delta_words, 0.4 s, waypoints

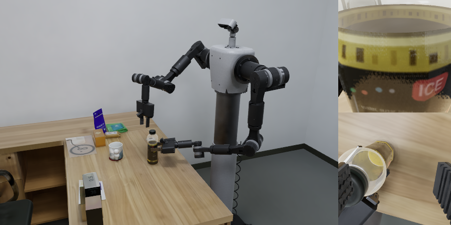R -155 720 1758, -5 99 -9, -61 4 79, 58. L -101 869 1733, -99 13 7, 7 0 100, 67. Camera 983, 0 34 94, 100 0 0

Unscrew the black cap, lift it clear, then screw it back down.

R right 55 up 10 near 30 tipaway 5 ccw 2 tipright 3 open 1 L right 1 tipaway 0 close 41
